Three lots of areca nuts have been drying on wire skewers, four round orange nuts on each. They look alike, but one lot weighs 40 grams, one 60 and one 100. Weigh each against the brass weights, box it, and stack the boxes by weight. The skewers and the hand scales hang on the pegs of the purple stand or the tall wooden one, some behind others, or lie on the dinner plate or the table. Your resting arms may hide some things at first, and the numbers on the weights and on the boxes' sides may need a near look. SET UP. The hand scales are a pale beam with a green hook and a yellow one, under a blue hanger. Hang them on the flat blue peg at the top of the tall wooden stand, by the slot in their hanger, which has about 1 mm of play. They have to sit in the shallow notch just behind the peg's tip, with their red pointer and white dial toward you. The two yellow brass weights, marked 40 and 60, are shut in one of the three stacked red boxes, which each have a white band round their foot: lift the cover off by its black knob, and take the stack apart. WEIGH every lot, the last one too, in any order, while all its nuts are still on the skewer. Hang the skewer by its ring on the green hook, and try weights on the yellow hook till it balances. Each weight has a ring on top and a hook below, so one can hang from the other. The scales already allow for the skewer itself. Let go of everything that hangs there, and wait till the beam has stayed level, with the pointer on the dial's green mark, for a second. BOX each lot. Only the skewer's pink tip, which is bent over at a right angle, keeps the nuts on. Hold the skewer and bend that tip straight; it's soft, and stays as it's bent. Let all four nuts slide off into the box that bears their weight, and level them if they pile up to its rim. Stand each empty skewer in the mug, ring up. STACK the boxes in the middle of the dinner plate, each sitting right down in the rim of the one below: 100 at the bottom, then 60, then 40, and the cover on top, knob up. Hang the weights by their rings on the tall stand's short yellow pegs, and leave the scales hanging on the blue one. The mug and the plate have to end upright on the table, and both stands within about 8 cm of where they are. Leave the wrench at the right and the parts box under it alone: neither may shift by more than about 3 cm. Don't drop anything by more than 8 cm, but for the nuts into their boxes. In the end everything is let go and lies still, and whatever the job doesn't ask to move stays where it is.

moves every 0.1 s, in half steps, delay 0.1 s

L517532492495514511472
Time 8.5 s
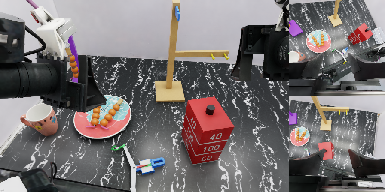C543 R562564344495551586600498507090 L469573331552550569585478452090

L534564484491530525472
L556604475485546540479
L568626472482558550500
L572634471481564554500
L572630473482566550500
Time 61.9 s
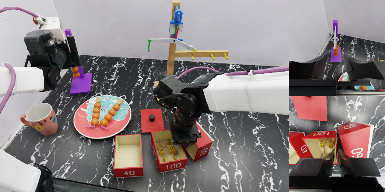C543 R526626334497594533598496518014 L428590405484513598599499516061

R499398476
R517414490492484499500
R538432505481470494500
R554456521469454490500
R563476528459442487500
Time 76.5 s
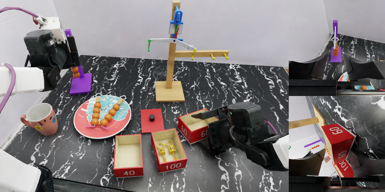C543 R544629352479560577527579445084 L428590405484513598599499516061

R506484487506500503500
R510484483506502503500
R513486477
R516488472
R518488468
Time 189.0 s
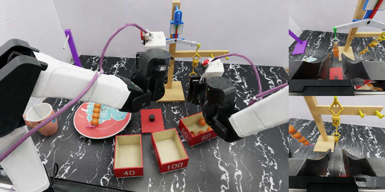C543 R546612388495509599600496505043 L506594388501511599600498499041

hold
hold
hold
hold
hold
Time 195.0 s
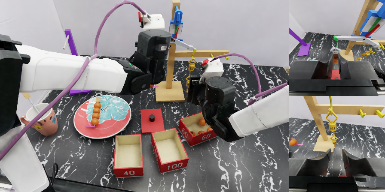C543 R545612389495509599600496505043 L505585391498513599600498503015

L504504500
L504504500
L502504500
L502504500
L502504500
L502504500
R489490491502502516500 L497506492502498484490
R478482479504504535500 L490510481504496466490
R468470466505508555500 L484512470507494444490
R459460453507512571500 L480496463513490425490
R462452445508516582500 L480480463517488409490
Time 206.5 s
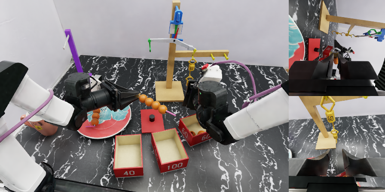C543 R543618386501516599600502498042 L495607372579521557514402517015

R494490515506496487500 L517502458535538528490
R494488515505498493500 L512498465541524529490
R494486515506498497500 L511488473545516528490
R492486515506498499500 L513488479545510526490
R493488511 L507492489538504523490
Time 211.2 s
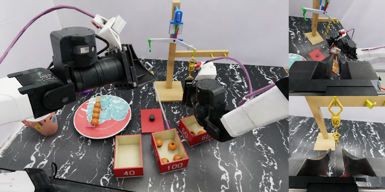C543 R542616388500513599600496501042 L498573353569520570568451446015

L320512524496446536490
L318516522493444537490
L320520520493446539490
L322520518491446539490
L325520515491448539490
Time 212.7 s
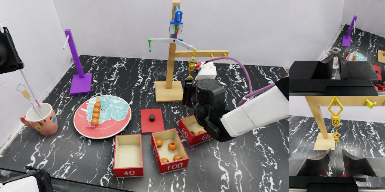C543 R542617388500514599600496501042 L411573366471530591595498531015

L497592492
L499594494
L499596496
L499588496
L499576496
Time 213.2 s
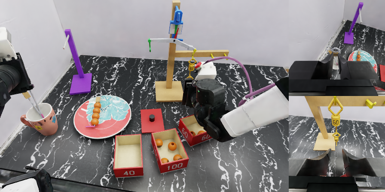C543 R542617388500514599600496501042 L411591364471531590595499531015

L498556498
L498546498
L498536498
L498526498
L498518498
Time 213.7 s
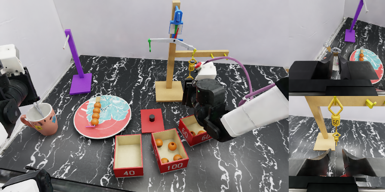C543 R543617388500514599600496501042 L411595364470529591595500531015

L498518498
L499522496
L500522496
L500522496
L502512498
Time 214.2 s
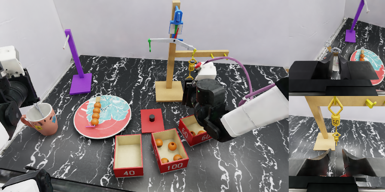C543 R543617388500514599600496501042 L411597363470529591595499531015

L502506500
L502500500
hold
hold
hold
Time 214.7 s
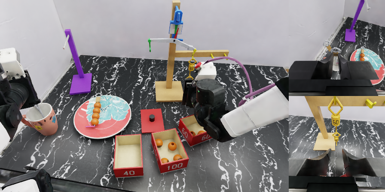C543 R543617388500514599600496501042 L411598363471528591595499531015

R499502522
R499506544
R499506558
R498492566
R496480562506500501500
R495476558508498501500
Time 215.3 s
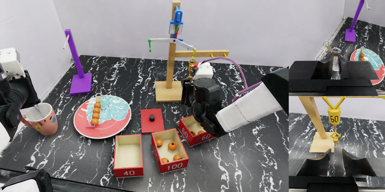C543 R543621396500516599600495500042 L411598363471528591595499531015

R495478544508498501500
R498482530
R500480518
R498474518506500499500
R498472518506500499500
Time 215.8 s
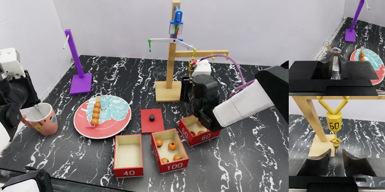C543 R543622398500516599600496501042 L411598363471528591595499531015

R498472518506500499500
R498476514506500501500
R501484508
R502494502
R500496502
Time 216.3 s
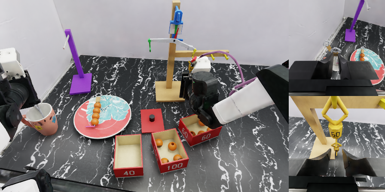C543 R542619400500514599600496501042 L411598363471528591595499531015

R498496502
R498496502
R500496500
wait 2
R500500498500500500460 L500502500498500500527
R500500498500500500460 L500502500498500500527
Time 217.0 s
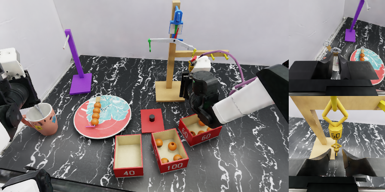C543 R542619401500514599600496501024 L411598363471528591595499531027

R500498500500500500470 L500502500498500500525
R500498498500500500485
R500498498500500500485
R500498498500500500485
L498496500
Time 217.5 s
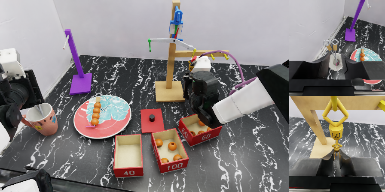C543 R542619401500514599600496501017 L411598363471530591595499531041

L515488478496500500500
L530480455492502499500
R502492502 L555480466470506496500
R501482504 L566478486454506494500
R500478502 L573498511433506490500
R498472498 L569534515415500488500
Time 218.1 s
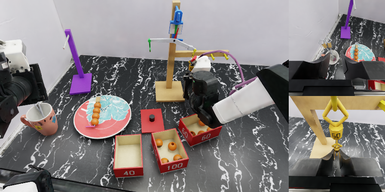C543 R542619401500515599600495501017 L423591362480541589598501521041

R496466498 L565556514409496489500
R492460497 L565556516412494491500
R491456489506498503490 L567568530416496492500
R490454483506498503490 L570574541419498490500
R492460465506498503490 L564584550423498490500
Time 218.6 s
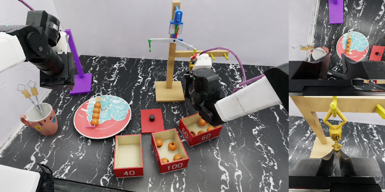C543 R543615399500515599600495501017 L439602374487585550599507514041

R494474447 L564588554427500489500
R496490453 L566586552431502487500
R492492471 L568580551433504488500
R493486489506502503490 L558564535443502489500
R499488494506504503490 L548548516449502490500
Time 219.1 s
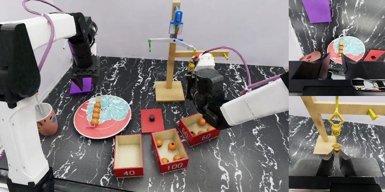C543 R542614394498516599600494503017 L449617390492598519599507509041

R501488494506504503490 L528522483463500493500
R499488494506504503490 L514500471474498495500
R499488494506502503490 L507492463482498498500
R499488496506502503490 L506490468486496498500
R498488498 L507490479490496497500
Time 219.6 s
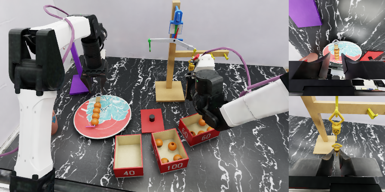C543 R542613393499515599600495501017 L452621390494600506600506507041

R500492500 L506490483492496497500
L506494485494498497500
L503498488
L503500492
hold
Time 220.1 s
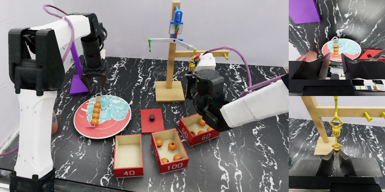C543 R542612393500513599600495501017 L453619389495600503600505508041

hold
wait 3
R508488483484500500490
R519474464470502500490
R528454437448502500490
R532440419434502500490
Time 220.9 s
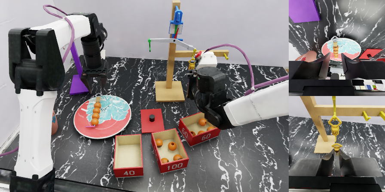C543 R544605388501523597600496500017 L453619389495600503600505509041

R543448427421500500490
R563470433414500497490
R590518477422502494490
R601554512434500492490
R583568532452498494490
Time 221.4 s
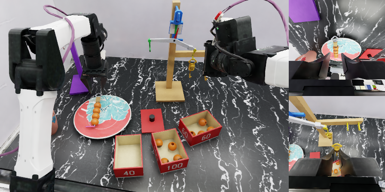C543 R555589385502548588600499498017 L453620388495600503600505509041

R555568545464494496490
R523548543476490497490
R504520549486488498490
R497506538494490499490
R501506524494494499490
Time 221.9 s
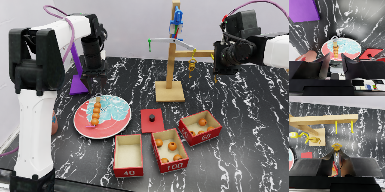C543 R562597393502558581600498499017 L453620388495600502600505509041

R505514511494496497490
R505514509494498497490
R507514509494498497490
R507514509494498497490
R505512509494498499490
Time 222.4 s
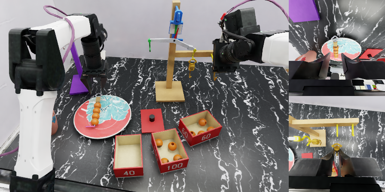C543 R562597394501559581600497500016 L453620388495600502600505509041

R505508507
hold
hold
hold
hold
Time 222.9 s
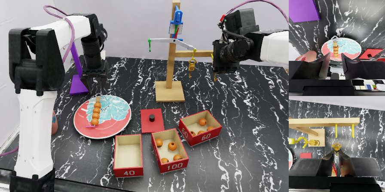C543 R563599394501561579600497501016 L453620388495600502600505509041

hold
R499498508
R500498516
R501500524
R503504529500502500490
R504508517
R503508508
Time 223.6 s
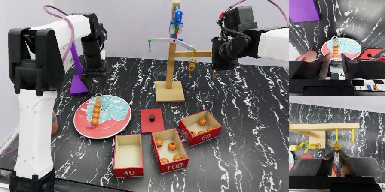C543 R562598399501560580600497501016 L453620388495600503600505509041

R502506500
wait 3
R501502504
R503502510
R502502514502502500490
R502502516
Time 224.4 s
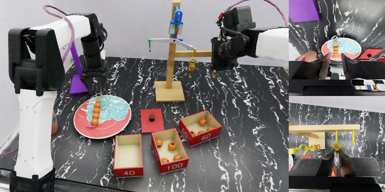C543 R562599400501560580600497501016 L453620388495600503600505509041

R502504514504502500490
R502502516508500499490
R504502519510500499490
R503502523512500499490
R502508520520498500490
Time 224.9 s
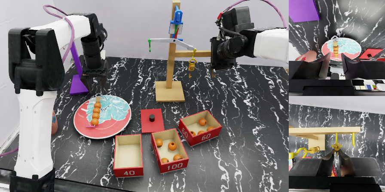C543 R562598402501558581600497501017 L453620388495600503600505509041

R496514520528498499490
R498516520536500498490
R497496524546500500490
R500490518546502500490
R500490514547502498490
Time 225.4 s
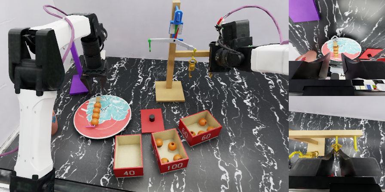C543 R562602406499543590600498502017 L453620388495600503600505509041

R501490512547502498490
R501492510547504498490
R503492506534504498490
R503490504522504499490
R504492502514506498490
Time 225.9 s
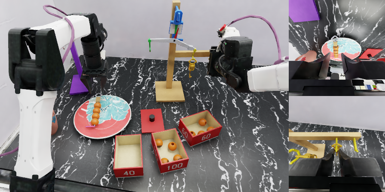C543 R562601409499523597600497501017 L453620388495600503600505509041

R500496498508504499490
R499502496506504499490
R501508494
R499508494
R499506496
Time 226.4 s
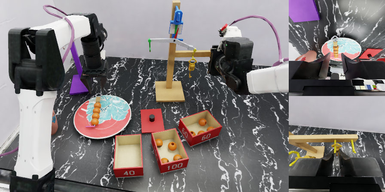C543 R564601409502520598600497499017 L453620388495600503600505509041

R496502498
R496502498
R496502498
hold
hold
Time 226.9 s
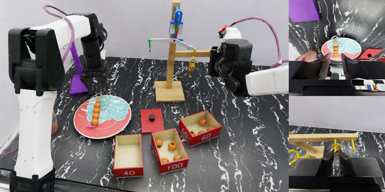C543 R563601409502519598600497499017 L453620388495600503600505509041

hold
hold
R500502500498498500527
R500502500498498500527
R500502500498498500525
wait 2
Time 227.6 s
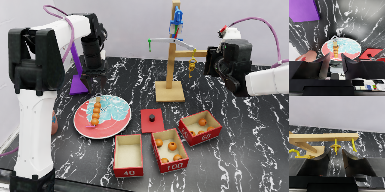C543 R563601408502519598600497499042 L453620388495600503600505509041

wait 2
R499496476
R498492451
R493486425
R489466412504500500500
R460450400512498501500
R443454392516500502500
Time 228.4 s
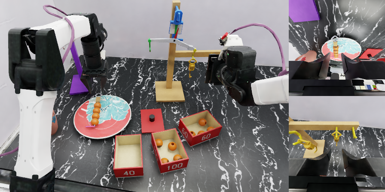C543 R559602394498522597600495503042 L453620388495600503600505509041

R420466426516502500500
R407468468518506502500
R426468511518510502500
R448472528516512504500
R480470530513514506500
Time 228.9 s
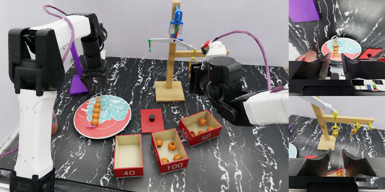C543 R541602386494519598599492507042 L453620388495600503600505509041

R499464524513512506500
R506464517511510507500
R504466515511508507500
R503468512509508505500
R503470512509508505500
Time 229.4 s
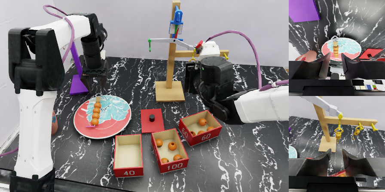C543 R542600388497516599600492504042 L453620388495600503600505509041

R503472512507506505500
R503484508505504505500
R502496502
hold
R498506498
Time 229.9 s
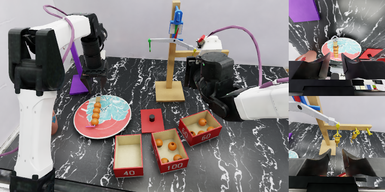C543 R542596389499512599600494501042 L453620388495600503600505509041

R498508498
R498508498
R500508498
R500506498
R500504498
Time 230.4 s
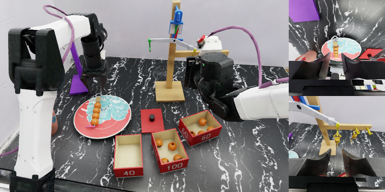C543 R542597389499513599600495501042 L453620388495600503600505509041

R500504498
R500504498
R505508521498502502500
R511512544498506504500
R508512553
R509504558
R506496551
R500490548
R498492536
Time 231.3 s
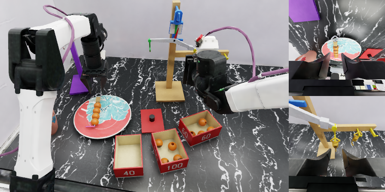C543 R543600399503514599600496497042 L453620388495600503600505509041

R498492520
R499494508
R499492506
R499492506
R499492506
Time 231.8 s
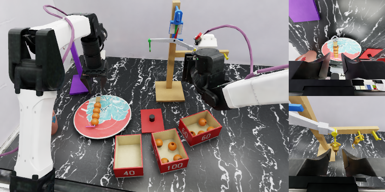C543 R543600401503514599600496498042 L453620388495600503600505509041

R499492506
R501494504
hold
hold
hold
